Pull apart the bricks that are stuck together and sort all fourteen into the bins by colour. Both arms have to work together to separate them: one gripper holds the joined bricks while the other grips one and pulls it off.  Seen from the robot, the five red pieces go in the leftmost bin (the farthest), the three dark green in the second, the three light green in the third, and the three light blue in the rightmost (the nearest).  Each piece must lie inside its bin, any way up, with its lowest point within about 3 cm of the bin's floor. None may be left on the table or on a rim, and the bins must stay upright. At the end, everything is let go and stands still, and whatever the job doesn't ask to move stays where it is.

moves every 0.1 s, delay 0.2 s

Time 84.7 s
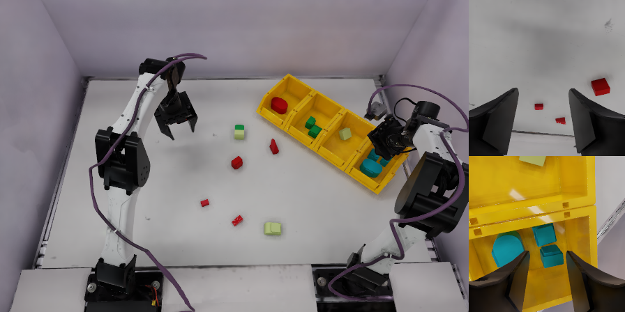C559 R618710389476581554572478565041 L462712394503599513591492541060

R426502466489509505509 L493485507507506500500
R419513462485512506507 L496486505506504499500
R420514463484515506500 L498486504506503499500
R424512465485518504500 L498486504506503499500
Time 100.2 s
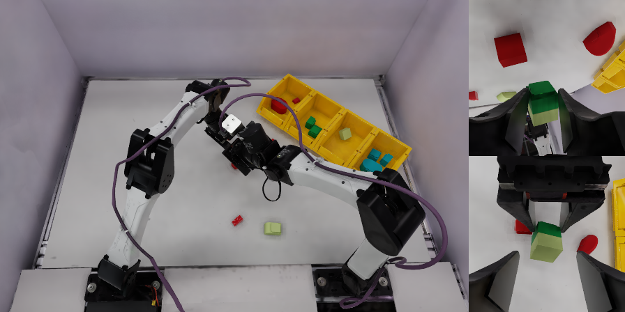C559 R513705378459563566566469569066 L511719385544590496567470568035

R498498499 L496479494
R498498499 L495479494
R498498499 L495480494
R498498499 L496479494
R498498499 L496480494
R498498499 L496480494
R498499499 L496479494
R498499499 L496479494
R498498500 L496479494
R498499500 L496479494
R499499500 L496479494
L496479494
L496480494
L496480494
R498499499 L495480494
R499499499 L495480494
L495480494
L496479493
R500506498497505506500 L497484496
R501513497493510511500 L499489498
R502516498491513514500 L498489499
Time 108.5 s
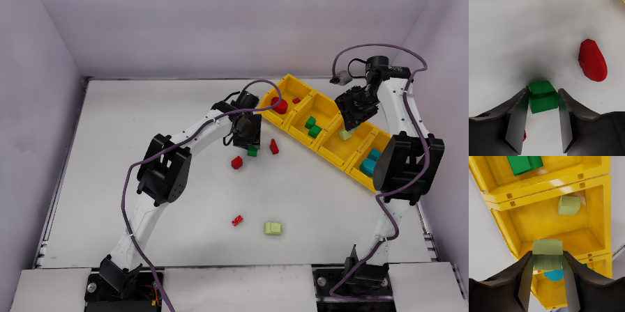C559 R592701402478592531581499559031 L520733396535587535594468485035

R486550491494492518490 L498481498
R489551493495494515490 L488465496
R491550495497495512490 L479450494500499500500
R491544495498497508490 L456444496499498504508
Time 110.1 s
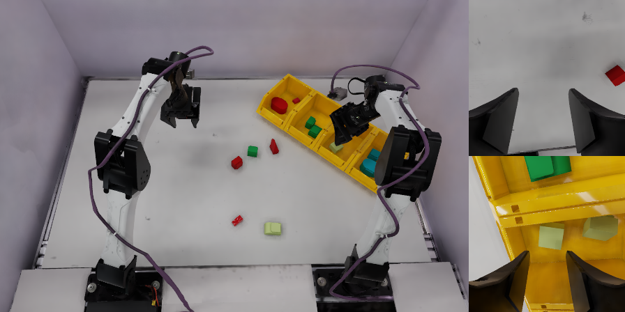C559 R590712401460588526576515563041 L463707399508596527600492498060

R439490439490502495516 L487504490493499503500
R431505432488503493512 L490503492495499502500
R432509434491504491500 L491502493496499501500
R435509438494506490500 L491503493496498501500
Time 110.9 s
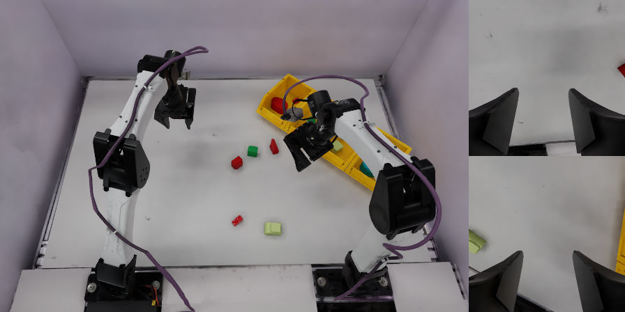C559 R552707369470594516576514564057 L460708398506597523600495497060

R440510444506510495500 L492503493496498501500
R441516446506509495500 L492503493496498501500
R442521447505509495500 L492503493496498501500
R446521457505508497500 L494502494497498500500
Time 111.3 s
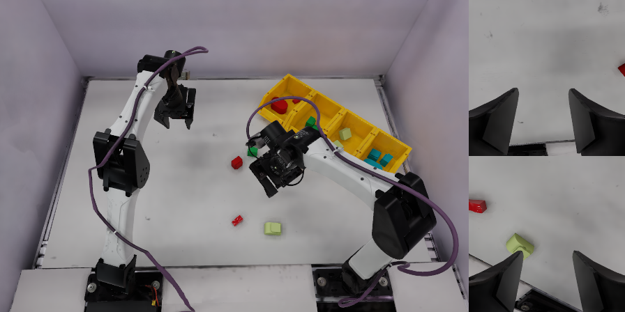C559 R527710348475595519576507565057 L460708398506597523600495497060

R450521466505506499500 L497502496
R466523483505506499500 L499502496
R477521495505506500500 L500501497
R486516505505505501500 L500501497
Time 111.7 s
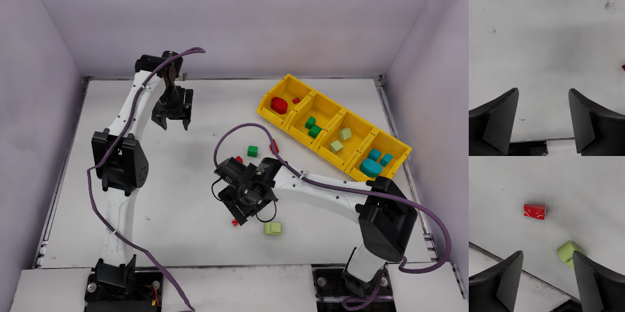C559 R510716333476595521575505566057 L458708397505598521600495498060

R492513509505504501500 L500501497
R497509507504503500500 L500501497
R501507504503502499500 L500501497
R505508500502501497500 L500500498
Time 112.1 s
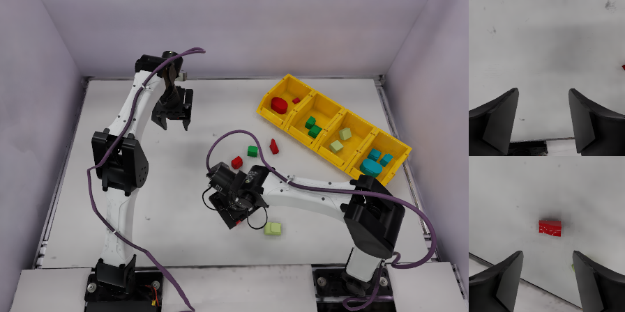C559 R505719334473593524577506563057 L458708397505598521600496498060

R507508499502501496500
R508508499501501495500
R509509498501501495500
R509509498501501495500
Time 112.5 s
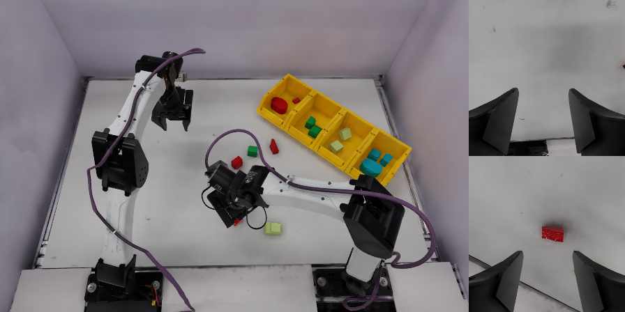C559 R504719335471592526578507563057 L458708397505598520600496498060

R508508498501501495500
R509508498501501495500
R509508498501501495500
R509508498501501495500
R508508498501501495500 L500498499
R509508498501501495500
R508508498501501496500 L500498500
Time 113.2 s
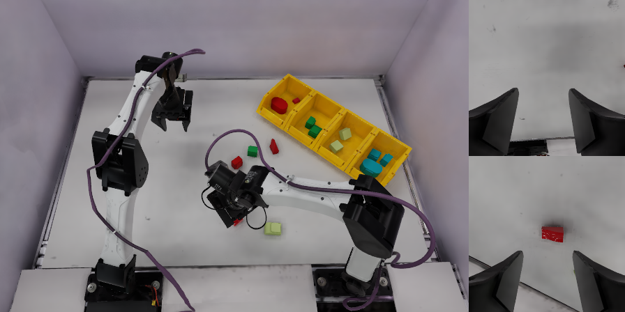C559 R504719335472592526578506563057 L458709396504598520600496499060

R508507498501501496500 L501497500
R508507498501501496500 L501497501
R508507498500501496500 L501497501
R508506497500501496500 L501496501
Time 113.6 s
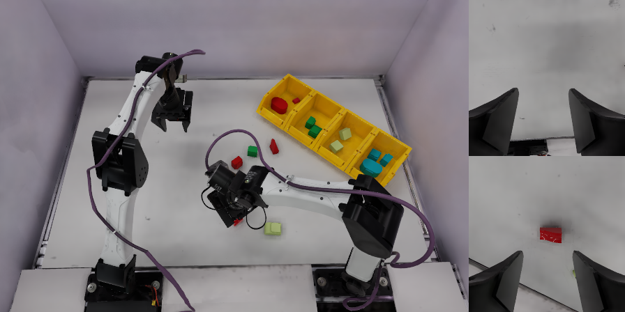C559 R504719336473592527578505562057 L458709396504598519600496499060

R508507497500500497500 L501496501
R507507497500500496500 L501496501
R508507497500500496500 L501496501
R507506497500500497500 L501496501
R507506497500500497500 L501496501
R507506497500500497500 L501496501
R507506496500500496500 L501496501
R507514495501501496500 L501496501
R508521494501502495500 L501496501
R507530495501502495500 L501496501
R506534497501502495500 L501497501
R504532499501501496500 L501497501
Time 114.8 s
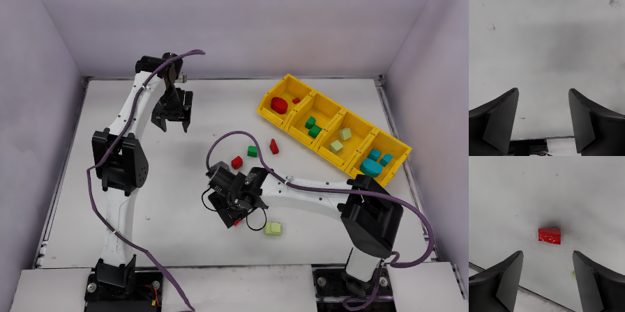C559 R505722335474593527579504561057 L458709396504598519600496499060

R504529501501500497500 L501497501
R504523501 L501497501
R506520500501500497500 L501497501
R506514499501500497460 L501497501
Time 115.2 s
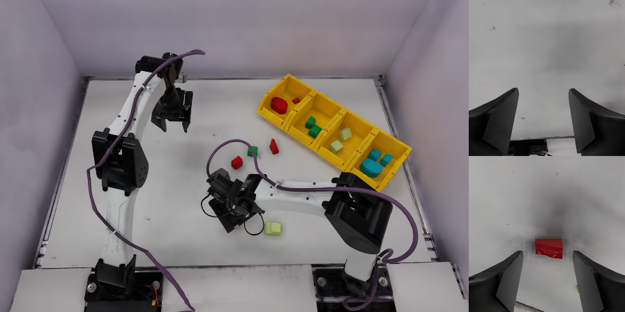C559 R505731335476593527579503561057 L458709396504598519600496499060

R506510499501500497460 L501497501
R508509498501500496460 L501497501
R508509497500500496471 L500497501
R508509497500500496471 L501497501
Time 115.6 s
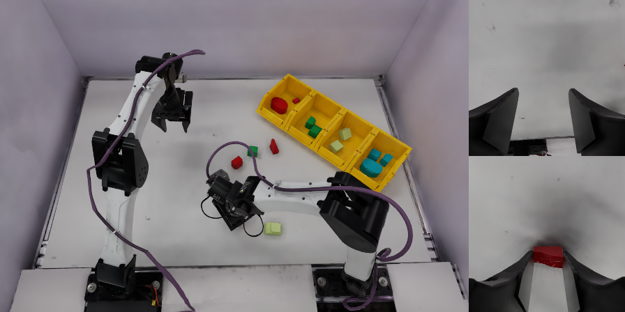C559 R505732335476593528580503561030 L458709396504598519600496499060

R508509497500500496471 L501497501
R506497497500500498490 L500497501
R503485498500500500490 L501497501
R508471503 L501497501
R513458508501500500490 L500497501
R521452529504499500490 L500497501
R530454547507498500490 L501497501
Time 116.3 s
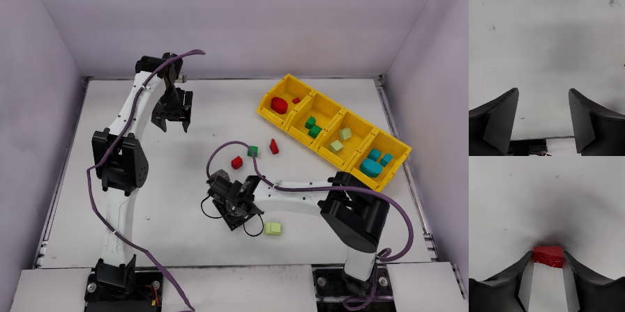C559 R506729336477593527580502560030 L458709396504598519600496499060

R539466563511497497490 L501497501
R543475570514495494490 L501497501
R541478573516494493490 L501497501
R538476578520493492490 L500497501
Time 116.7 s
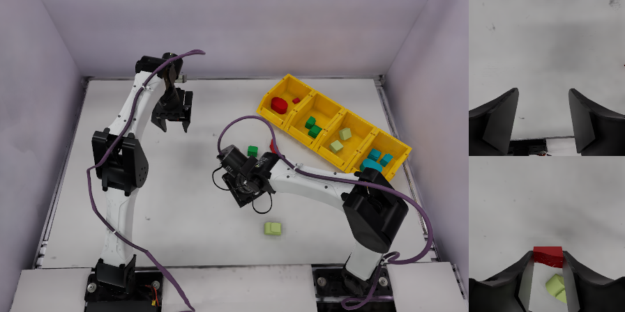C559 R515719353477591535582499558030 L458709396504598519600496499060

R535474584522494491490 L500497501
R535476586522495489490 L500497501
R535480587521496486490 L501497501
R537482586520498485490 L501497501
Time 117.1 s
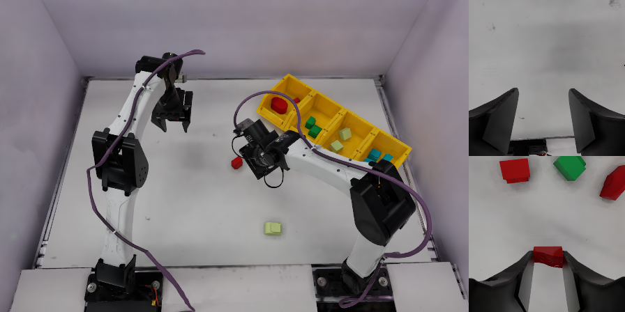C559 R526713376481585549580485558030 L458709396504598519600496499060

R538480586519499483490 L500497501
R539478586519500482490 L501497501
R539476586518501481490 L501497501
R540477585517503479490 L500497501
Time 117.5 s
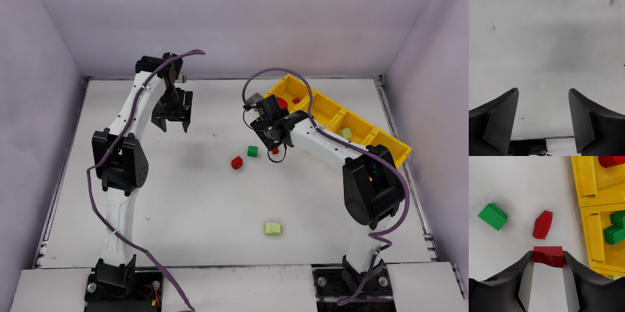C559 R535710398490579561578468554030 L458709396504598519600496499060

R538478578515504479490 L501497501
R536480570513504480490 L501497501
R531482554509504482490 L500497501
R527483543507504485490 L500497501
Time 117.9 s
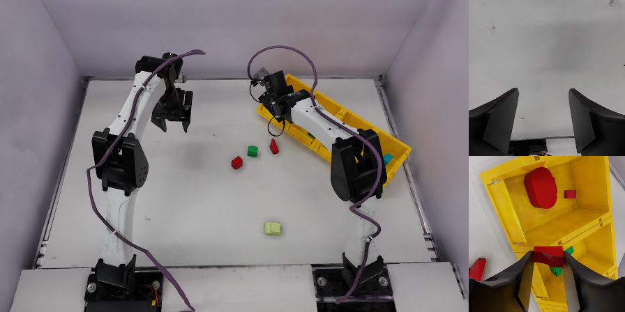C559 R545706423503569572572449546030 L458709396504598519600496499060

R521486530505504488490 L500497501
R518490519503503490490 L501497501
R514495509500502492490 L501497501
R511497503499502494490 L501497501
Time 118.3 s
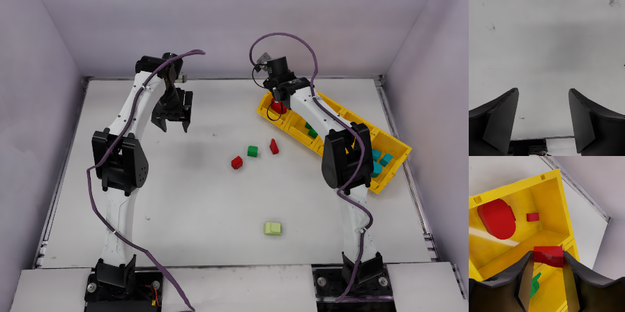C559 R550702438513562578567437539030 L458709396504598519600496499060

R509497501499502495490 L500497501
R508497500500502496490 L500497501
R508497500500502497490 L500497501
R507498500500502497490 L500497501
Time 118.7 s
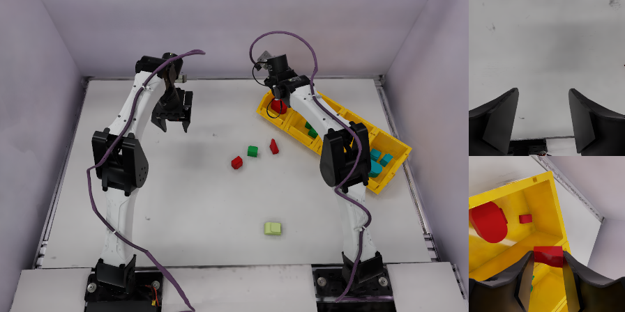C559 R551702439515562577565435539030 L458709396504598519600496499060

R507498500500502497490 L500497501
R507498500500502497490 L501497501
R507498500500502497490 L501497501
R507498500500501497490 L500497501
R506498500 L500497501
R504499500 L501497501
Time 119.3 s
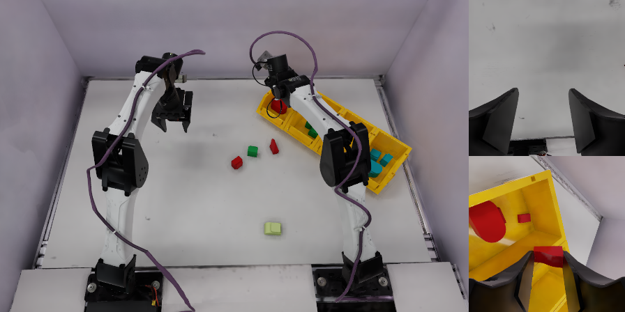C559 R551702439516561577565434539031 L458709396504598519600496499060

R503499500 L501497501
R503499500 L500497501
R503499500 L500497501
R503500500 L501497501
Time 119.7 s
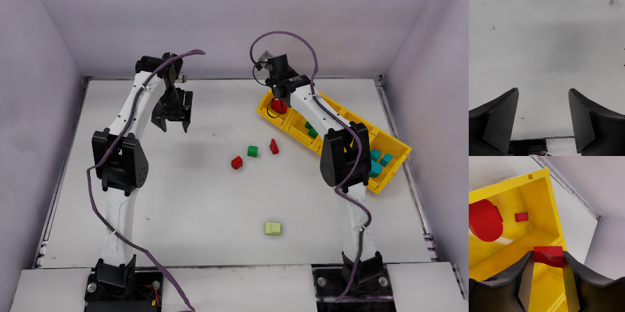C559 R552702439517561577564433539031 L458709396504598519600496499060

R502499500 L501497501
R502500500 L501497501
R502500500 L500497501
R502499500 L500497501
R502499500 L501497501
R502499500 L501497501
R502500500 L500497501
R502500500 L500497501
R502500500 L501497501
R506513503495500498490 L501497501
R509526506490500496490 L500497501
R510538513488500496490 L501497501
R510546514488500496490 L500497501
R507546512491499498490 L500497501
R504541510495498500490 L501497501
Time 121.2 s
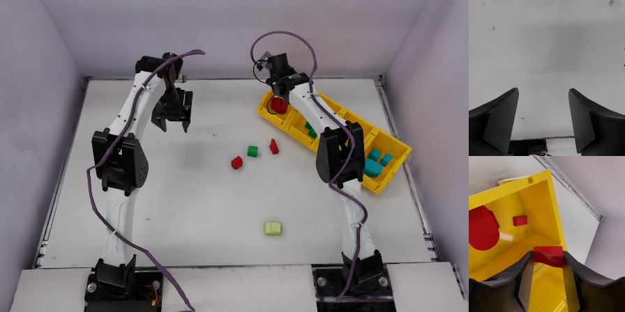C559 R555709444520565573562434542031 L458709396504598519600496499060

R500528507498498501490 L501497501
R498516508500498502490 L500497501
R496508507501498503514 L501497501
R495503506502498503511 L500497501
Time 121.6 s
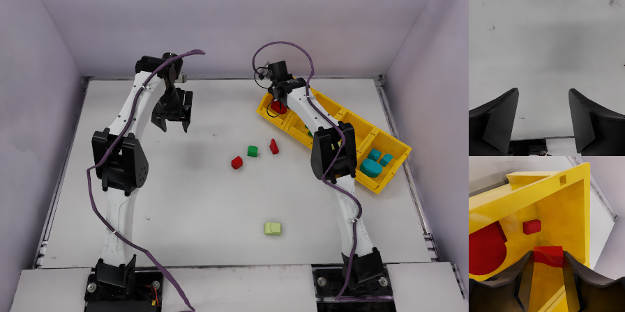C559 R557721445523569569561435545031 L458709396504598519600496499060

R492478500503498503510 L500497501
R490455495504499504500 L500497501
R485444483503499504500 L501497501
R480433473503500505500 L500497501
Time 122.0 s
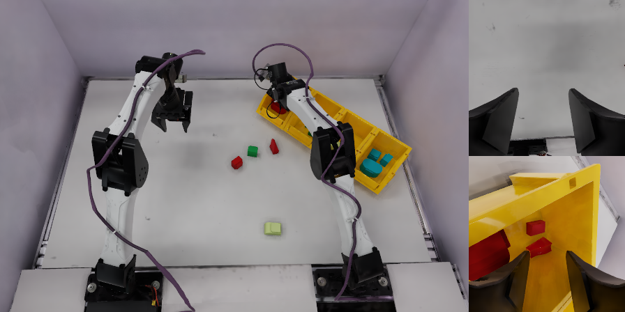C559 R557722445523570568561435546041 L458709396504598519600496499060

R467432461502498511500 L501497501
R452443449499495516500 L501497501
R440470433491493522517 L500497501
R433492424485491527517 L501497501
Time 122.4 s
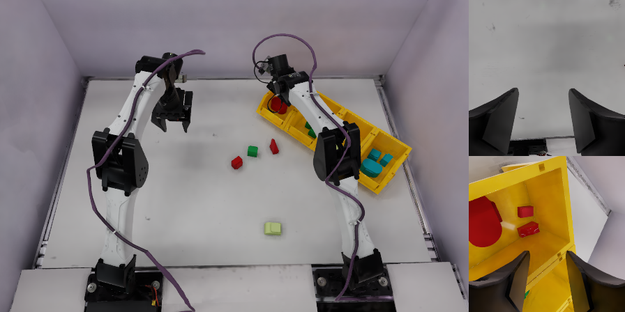C559 R553706438519570569564437545041 L458709396504598519600496499060

R432506417479492529513 L501497501
R433510414475493529500 L500497501
R434506414474496528500 L500497501
R434504413472497526500 L500497501
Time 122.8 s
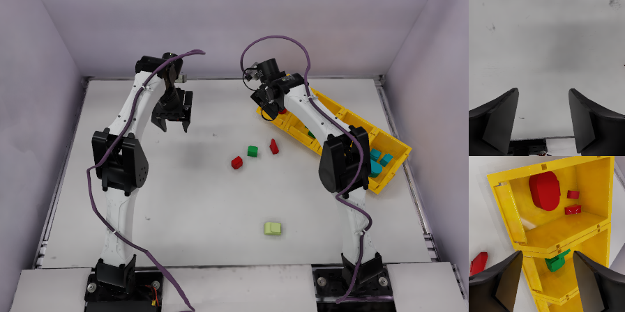C559 R536705418498581558571460558058 L458709396504598519600496499060

R434507415471499523500 L501497501
R434510419471500520500 L500497501
R443509430478500515500 L500497501
R450507441485500511500 L501497501
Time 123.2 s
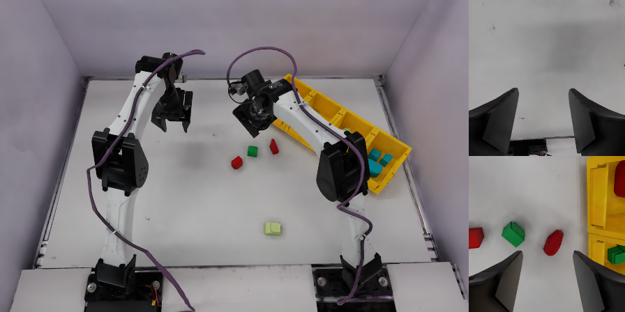C559 R521708401482590541574486565058 L458709396504598519600496499060

R465516457490500506500 L501497501
R478526468492500503500 L501497501
R488524482495500502500 L500497501
R492519491497500502500 L501497501
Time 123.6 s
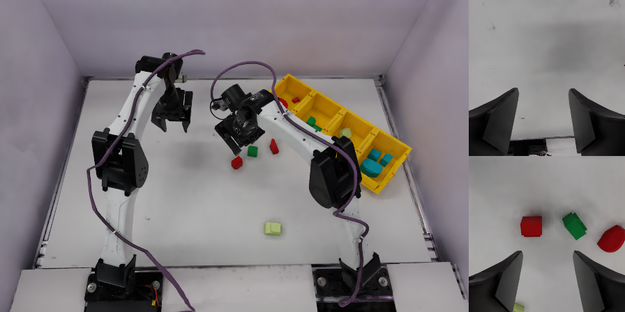C559 R508712386475593528574499567058 L458709396504598519600496499060

R493511494498500503500 L500497501
R493509493498500503500 L500497501
R495509491497500502500 L500497501
R495507491497500502500 L500497501
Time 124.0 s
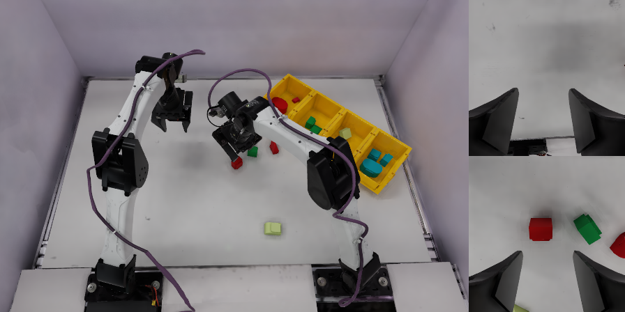C559 R507716385475593527574500567058 L458709396504598519600496499060

R495506491497500502500 L501497501
R496506491497500501500 L501497501
R496506491496499501500 L500497501
R496506490496499501500 L500497501
